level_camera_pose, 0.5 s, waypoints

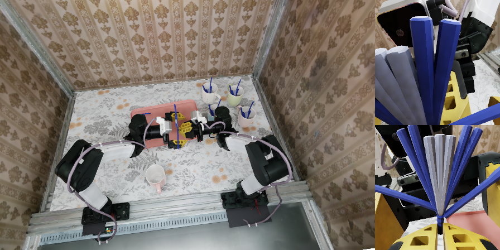R -41 748 448, -100 4 -8, -8 1 100, 3. L -29 738 449, 100 0 9, 9 23 -97, 93. Camera 961, -2 84 54, 100 2 0
R490687362400504492492501600003 L493685362600500509509523403093

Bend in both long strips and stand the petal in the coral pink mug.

R490687362400504491492501600000 L491673363598509515509548413093
